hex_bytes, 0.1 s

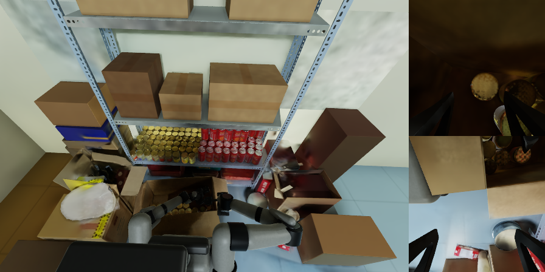R 132 1048 403, 1 100 1, 4 -1 100, 89. L 34 1257 559, 64 74 21, 31 0 -95, 58. Camera 1038, 1 72 70, 100 -2 0

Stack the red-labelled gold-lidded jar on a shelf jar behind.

8008008008008008000257E98218428008008005A7
